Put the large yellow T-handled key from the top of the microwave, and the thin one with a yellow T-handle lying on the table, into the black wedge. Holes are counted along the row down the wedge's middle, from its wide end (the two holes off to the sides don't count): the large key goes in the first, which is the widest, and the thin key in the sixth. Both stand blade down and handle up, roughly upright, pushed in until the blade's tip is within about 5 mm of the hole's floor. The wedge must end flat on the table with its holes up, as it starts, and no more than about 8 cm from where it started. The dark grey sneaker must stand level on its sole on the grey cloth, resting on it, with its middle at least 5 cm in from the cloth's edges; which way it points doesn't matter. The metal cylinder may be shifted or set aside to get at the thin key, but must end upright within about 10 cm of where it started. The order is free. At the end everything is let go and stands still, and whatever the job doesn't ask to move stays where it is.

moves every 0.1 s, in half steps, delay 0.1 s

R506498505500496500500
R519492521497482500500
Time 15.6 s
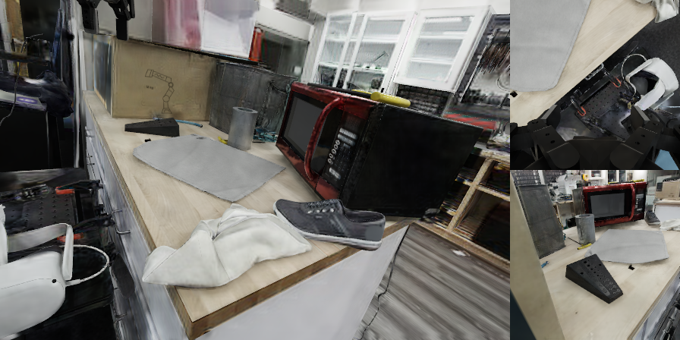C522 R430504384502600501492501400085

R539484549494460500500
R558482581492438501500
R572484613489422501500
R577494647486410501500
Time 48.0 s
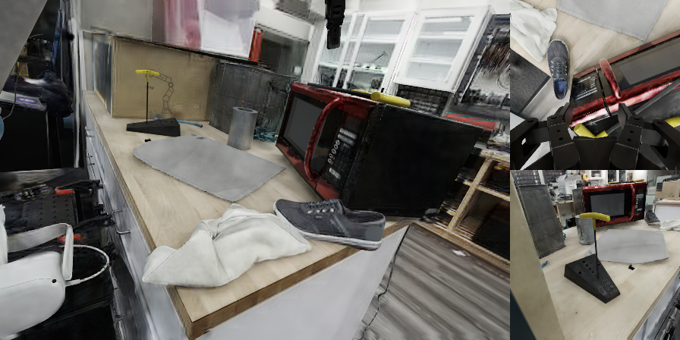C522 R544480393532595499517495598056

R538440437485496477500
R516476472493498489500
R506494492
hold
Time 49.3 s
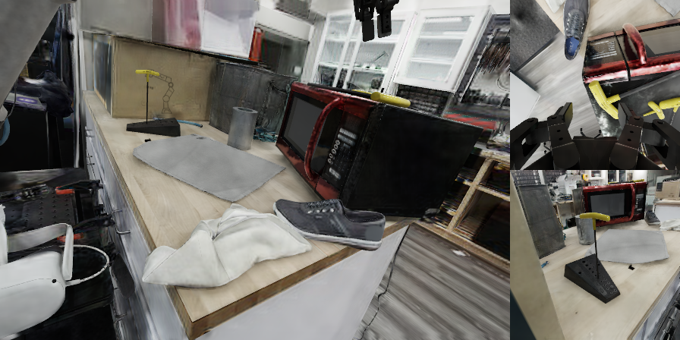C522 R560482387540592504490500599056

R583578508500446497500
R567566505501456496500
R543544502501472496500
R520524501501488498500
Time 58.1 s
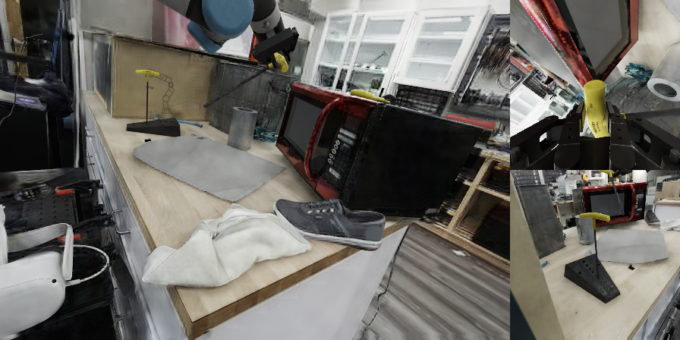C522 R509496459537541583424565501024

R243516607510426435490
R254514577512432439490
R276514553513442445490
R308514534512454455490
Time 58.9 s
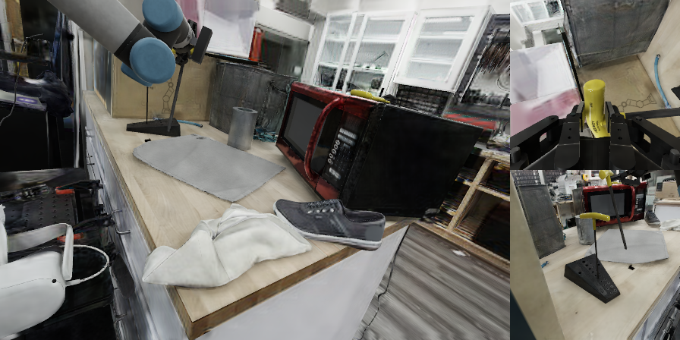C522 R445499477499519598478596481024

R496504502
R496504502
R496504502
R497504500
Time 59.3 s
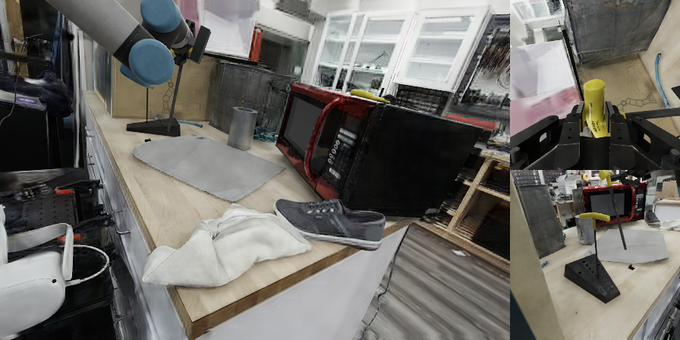C522 R445499477499519598478596481024

hold
hold
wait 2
R502496510503498503490
R508482533506494505490
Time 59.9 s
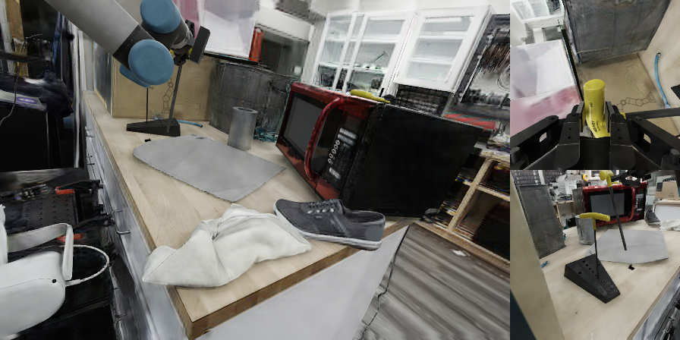C522 R445500477498519598478596481024

R514468564513488509490
R513462593518480513490
R506472610521474515490
R494486615520470517490
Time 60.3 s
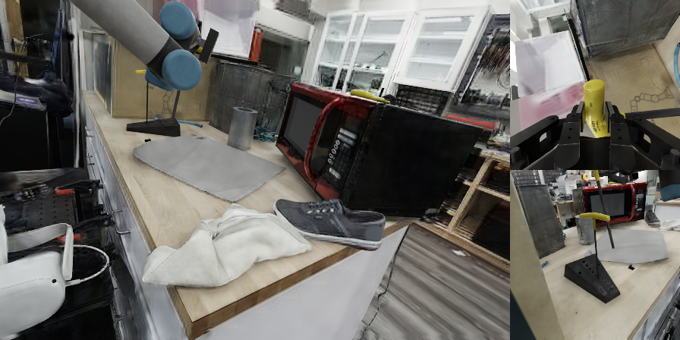C522 R447494491487509599473595488024

R483506609517470514490
R473520593512472513490
R472528573509476511490
R478524547505484507490
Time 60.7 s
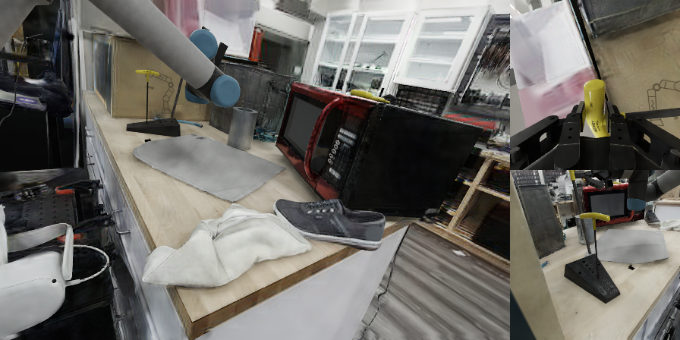C522 R443496509469498595467594491024

R491514523502492504490
R498504506
hold
hold
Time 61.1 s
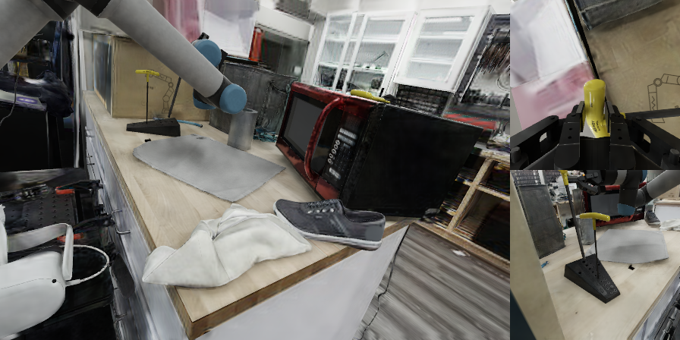C522 R441498511466497594465593491024

hold
R503502500
R504502498
R506504500501500498490
R507504498
R507504498
R507504495
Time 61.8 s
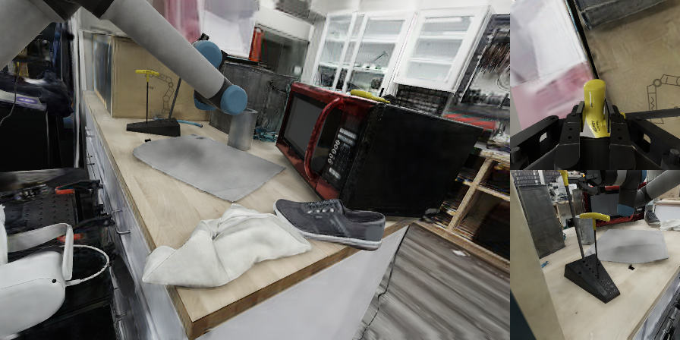C522 R442498511466497594466594491024

R507504498
R507506498
R507506498
R505506497
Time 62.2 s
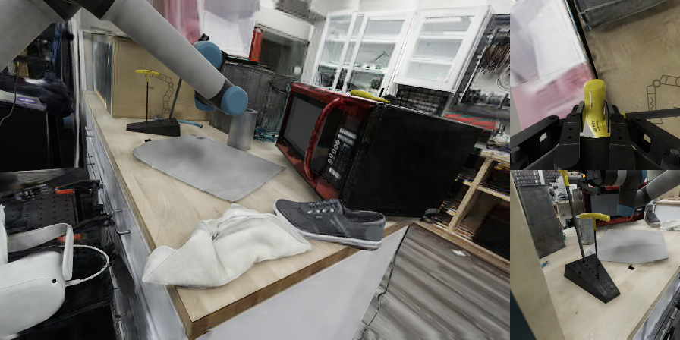C522 R442498511466497594466594491024

R505508497
R504508498
R506508500
R506508500
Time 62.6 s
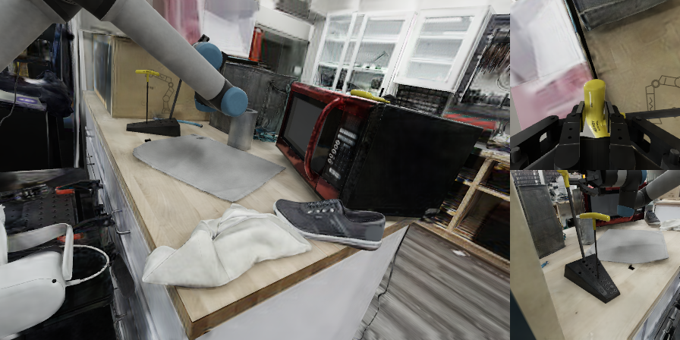C522 R442499511466497594466594491024

R506508500
R504508498
R504508498
R504508498
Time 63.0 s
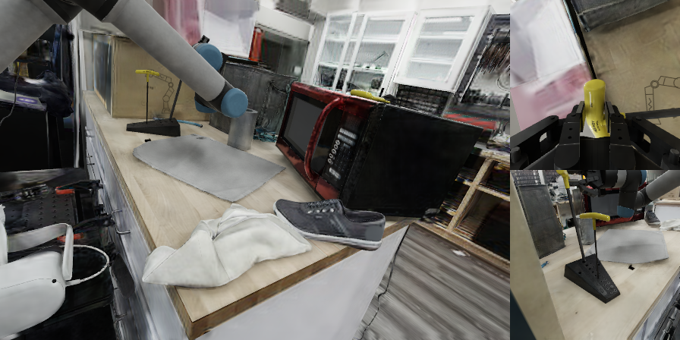C522 R442500511466497594466594491024

R504508498
R504508498
R504508498
R504508498
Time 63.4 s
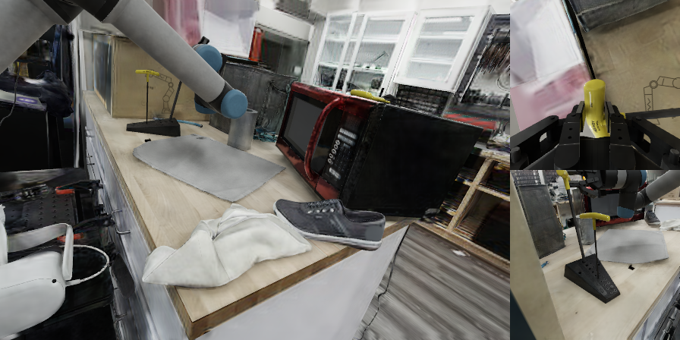C522 R442501511466497594467594491024

R504508498
R503508500
R503506500
R500500500
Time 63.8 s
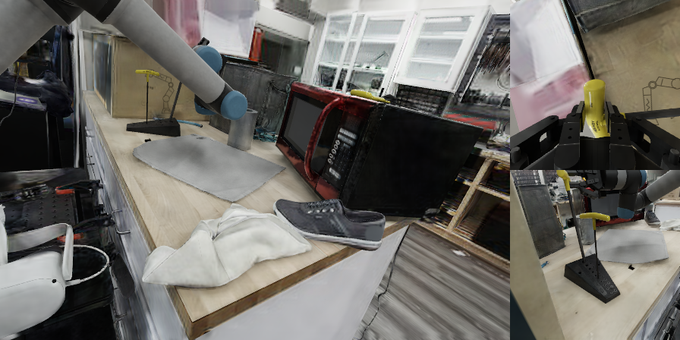C522 R443501511466497594466594491024

hold
R500498500
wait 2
R503500500
R504500501
R506500502
R507500504
R506500502
R507500501
R507500501
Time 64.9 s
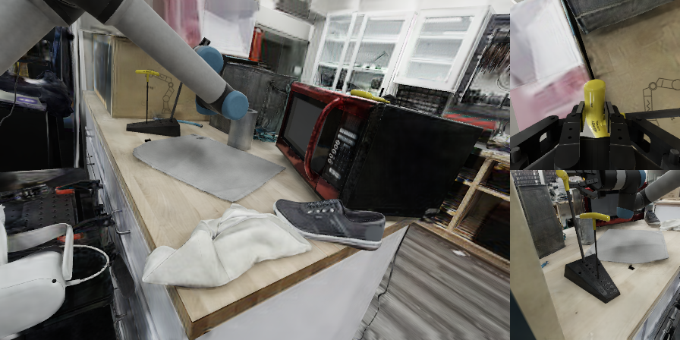C522 R443501511466497594466594491024

R507500501
R506500502
R507500501
R507500501
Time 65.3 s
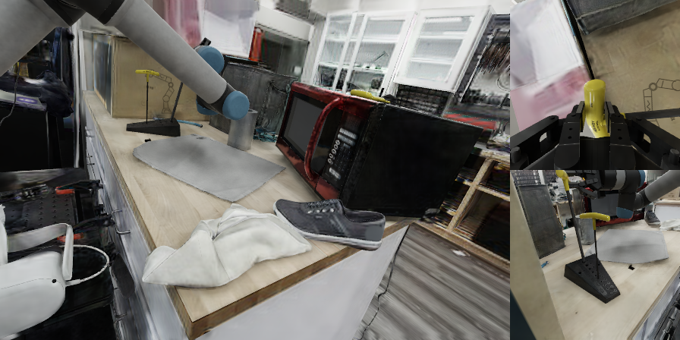C522 R444501511466497594466594491024

R507502501
R507502504
R507500504
R507500504
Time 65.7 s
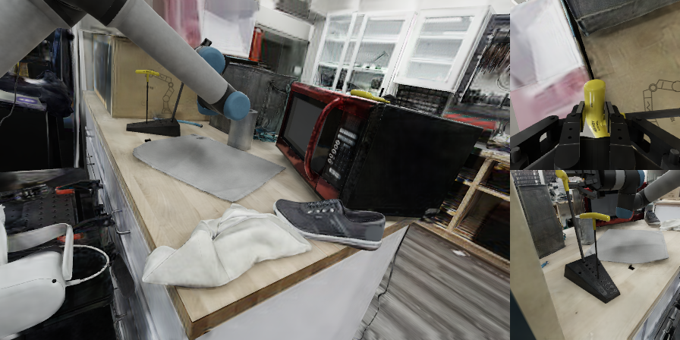C522 R445501512466497594466594491024

R507500501
R507500501
R504500501
R504500501
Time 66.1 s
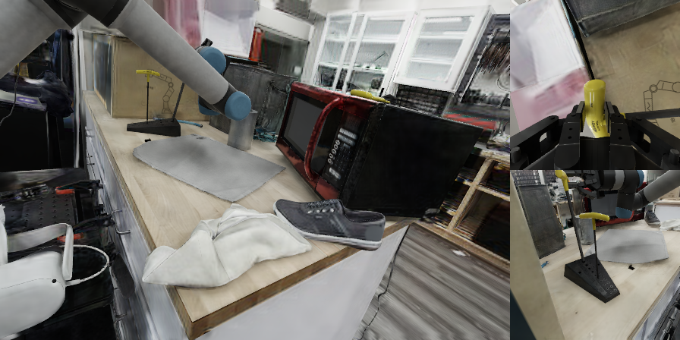C522 R445501512466497594466594491024

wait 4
R495498496503500497490
R488498492504500493490
R485498493504500493490
R484496491504500493490
R481492492504500493490
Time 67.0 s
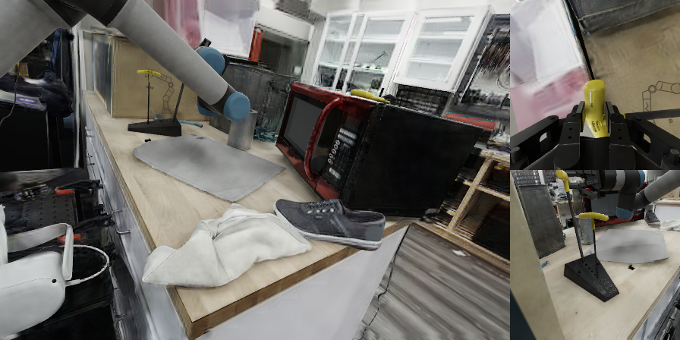C522 R444502511466496594469595493024

R481492492504500493490
R478492492504500493490
R477492491505500491490
R478492492504500493490
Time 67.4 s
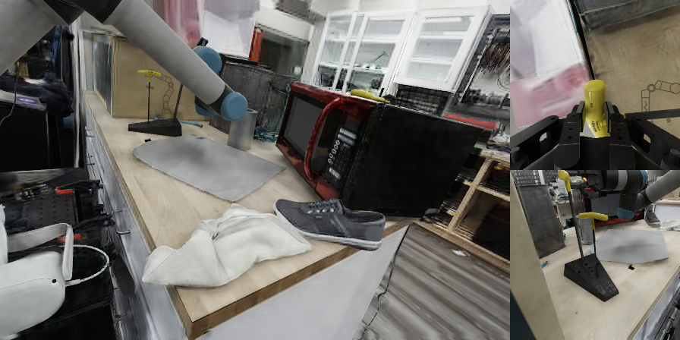C522 R441502510466496594473596495024

R478492492504500493490
R475492492504498493490
R477492493504498493490
R477492493505498491490
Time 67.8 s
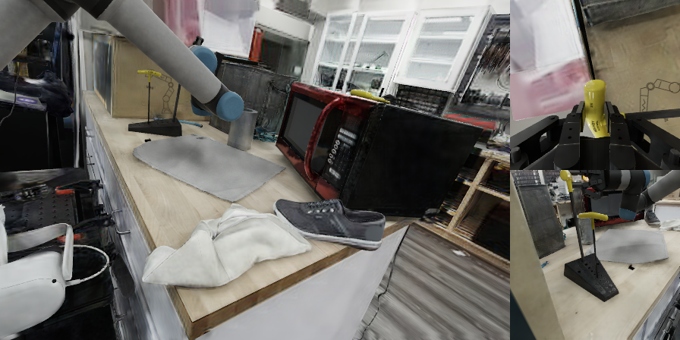C522 R439501508465495594477597496024

R477492491505500491490
R477492491504500493490
R477496491504500493490
R475498492504498493490
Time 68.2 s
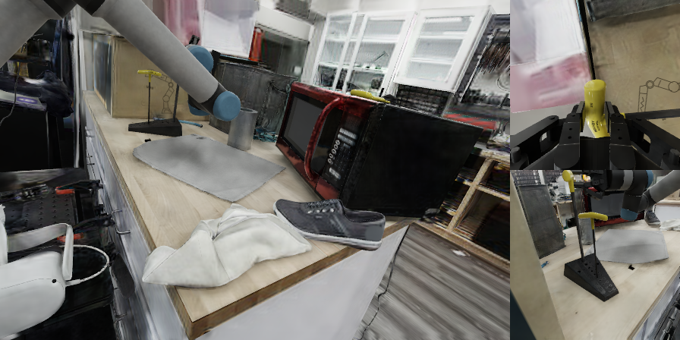C522 R436501507466495594481598498024

R475498492504498493490
R480500493502500494490
R481504494502500494490
R484510497
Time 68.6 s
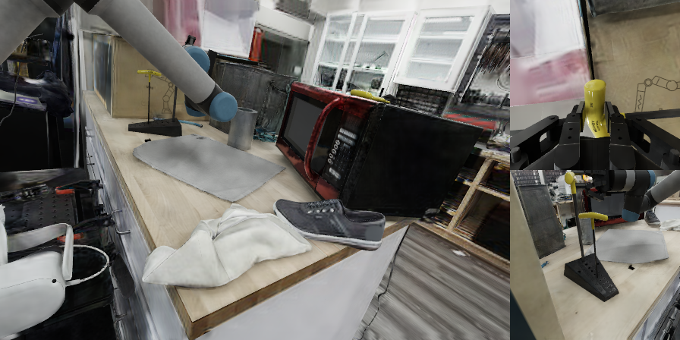C522 R434503506466495594484599500024

R488510498
R493510499
R493510499
R494512500
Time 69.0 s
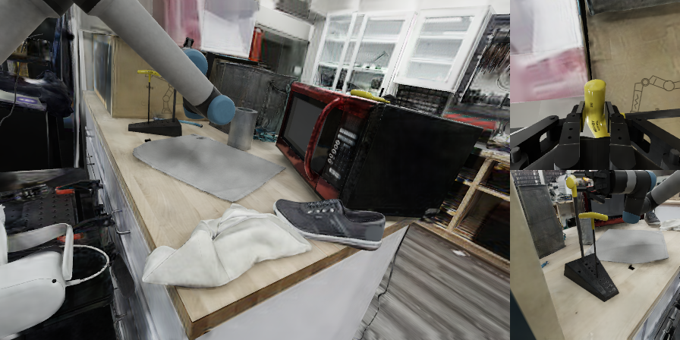C522 R433504505465495594486599500024

R494514500
R494512500
R494510500
R494510500
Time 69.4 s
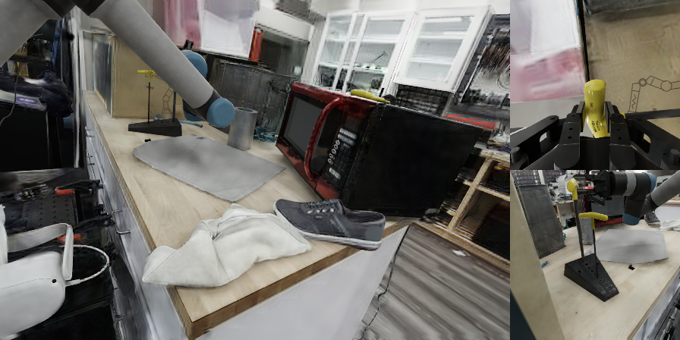C522 R433506505465495594486599500024

R494508500
R494506500
R494506500
R494508500
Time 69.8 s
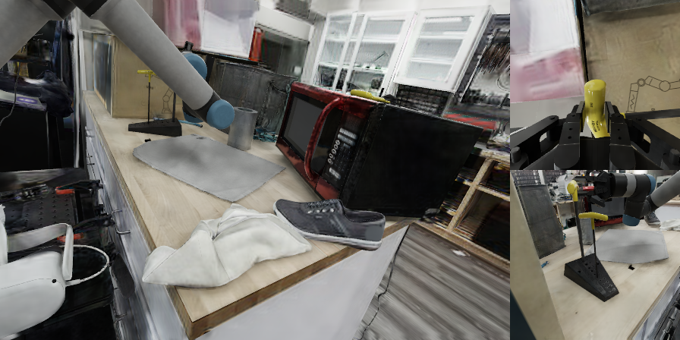C522 R433507505465495594486599500024

R496508502
R497506500
R497504500
R496504499
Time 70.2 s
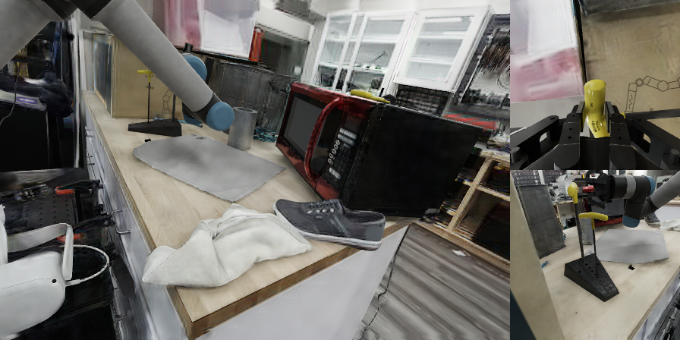C522 R433508505465495594486599500024

R497504500
R497506500
R497506500
R497506500
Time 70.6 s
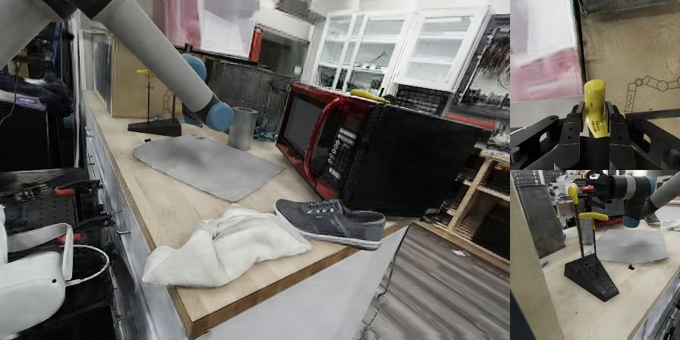C522 R433509505465494594486599501024

R497508500
R499510502
R500500500
hold
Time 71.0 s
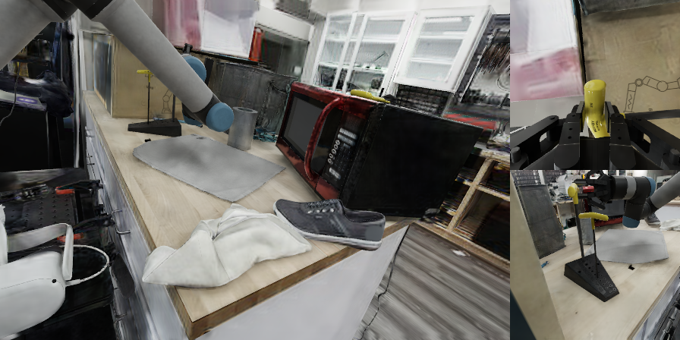C522 R433509505465494594486599501024

hold
hold
hold
R498500499501500498540
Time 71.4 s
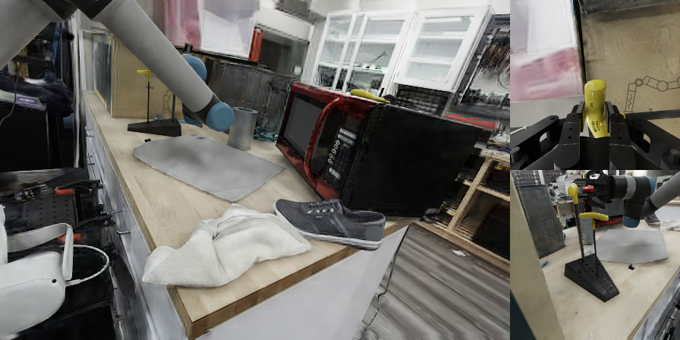C522 R433509505465495594486599501024

R498500499501500498540
R500500500500500500540
R500502500500500500533
R503494490500500500520
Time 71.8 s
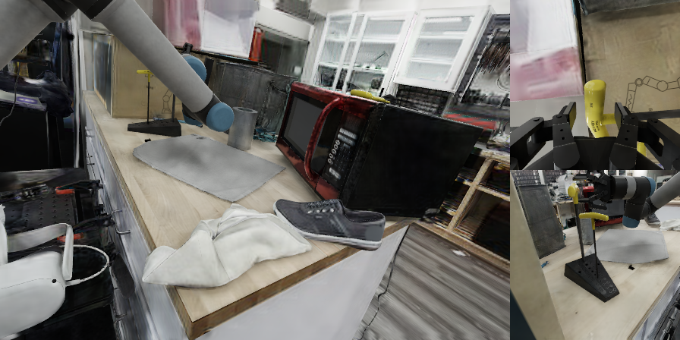C522 R433509505465495594486599500060

R507486480501500498508
R514472462
R518464455
R517448431493508502500
